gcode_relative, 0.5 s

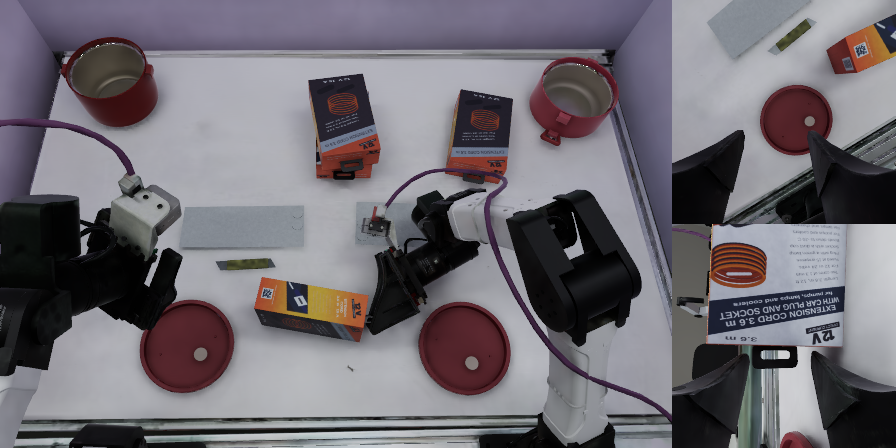R 200 -49 48, -44 88 -18, 36 -2 -93, 57. L 221 250 199, 52 -35 -78, -57 -82 0, 62. Camera -2 28 854, 42 -3 -91, -3 -100 2

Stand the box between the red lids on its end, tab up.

T1 G91 G1 X-3.9 Y-25.8 Z13.7 A-0.4 B-2.7 C-0.3 S63.6
T2 G91 G1 X0.0 Y0.0 Z0.0 A0.0 B0.0 C0.0 S62.2
